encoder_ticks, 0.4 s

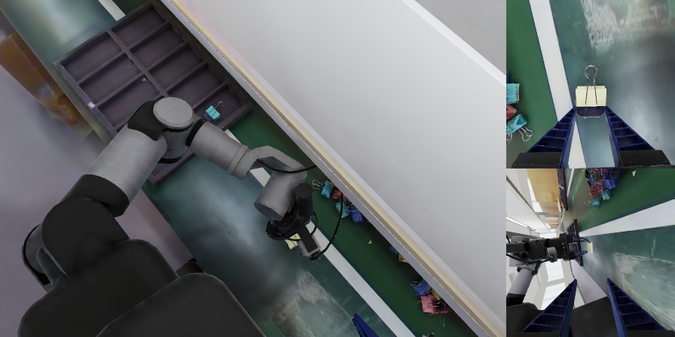R joints -6 -50 -2 -76 -120 87 -101, 294 -244 143, 21 91 -36, -8 -35 -93, 48. L joints -63 40 -67 -99 71 67 120, 321 9 63, -5 -34 -94, -99 17 -1, 45. Camera 183 8 1015, 18 22 -96, 76 -65 0
1980,1478,2026,1182,679,3041,904,48,1337,2508,1286,925,2858,2811,3416,45

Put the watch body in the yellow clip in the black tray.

1980,1478,2026,1182,679,3041,904,48,1413,2629,1331,836,2836,2794,3336,0
